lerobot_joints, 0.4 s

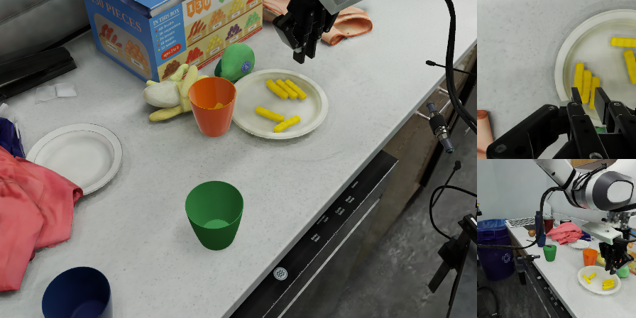R joints -11 15 -9 -113 3 127 2, 565 -207 96, 0 0 -100, 40 92 0, 21. Camera 338 438 612, 31 -57 -76, -88 -48 0
{"j1.pos": -11.4, "j2.pos": 14.6, "j3.pos": -9.3, "j4.pos": -112.7, "j5.pos": 2.9, "j6.pos": 127.2, "j7.pos": 1.6, "grip.pos": 23}

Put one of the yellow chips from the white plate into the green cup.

{"j1.pos": -10.9, "j2.pos": 15.5, "j3.pos": -8.9, "j4.pos": -119.2, "j5.pos": 3.0, "j6.pos": 134.6, "j7.pos": 4.3, "grip.pos": 23}
